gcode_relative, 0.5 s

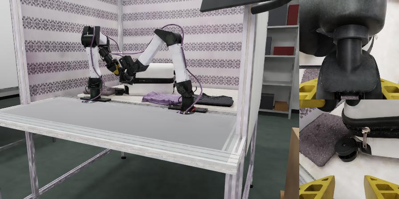R 122 156 112, 65 64 -41, 59 -77 -26, 31. L 223 277 158, 19 -56 -81, -95 -30 -2, 43. Camera -1213 -687 312, 88 44 -20, 45 -89 0

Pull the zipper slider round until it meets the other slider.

T1 G91 G1 X0.1 Y0.1 Z0.6 A-0.1 B-0.3 C-0.4 S30.0
T2 G91 G1 X0.0 Y0.0 Z0.0 A0.0 B0.0 C0.0 S0.0
